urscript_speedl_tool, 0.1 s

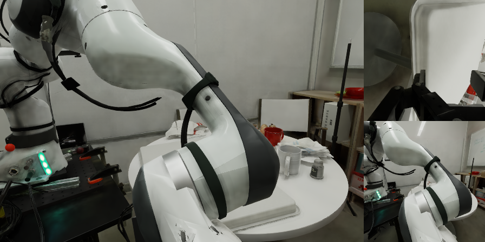R 0 375 412, -8 55 83, -15 -83 54, 63. Camera 459, -2 28 96, 100 5 0

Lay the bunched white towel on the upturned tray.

speedl(in_tool([0.007, 0.139, 0.104, 0.23, 0.06, 0.02]), a=5)
rq_move(57)
